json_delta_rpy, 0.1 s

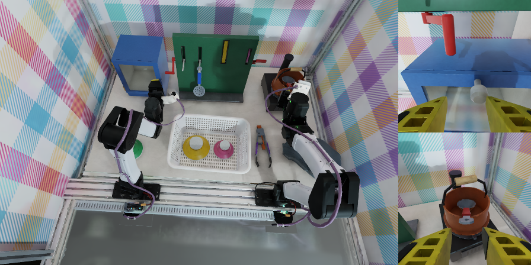R 390 -329 242, 93 -27 -24, -27 -96 0, 33. L 458 254 174, 99 11 4, 4 0 -100, 41. Camera -182 30 944, 46 2 -89, 5 -100 0

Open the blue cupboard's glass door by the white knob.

{"right": {"grip": 0.36}, "left": {"position": {"x": 3.3, "y": 1.1, "z": 0.7}, "rotation": {"roll": 0.0, "pitch": -0.3, "yaw": 0.3}, "grip": 0.45}}
